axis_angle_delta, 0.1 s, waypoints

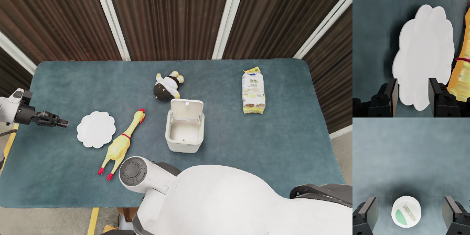R 279 80 33, 0 -2 -100, -100 6 0, 60. L 501 464 75, -1 -77 -64, -1 -64 77, 30. Camera 215 -24 845, 39 2 -92, 3 -100 -1

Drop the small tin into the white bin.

right position: 0.5 1.0 -1.0; rotation: 0.95 0.23 -0.22 0.9; gripper: 6.0
left position: 0.0 -0.1 0.0; rotation: 0.78 -0.45 -0.43 0.3; gripper: 3.0
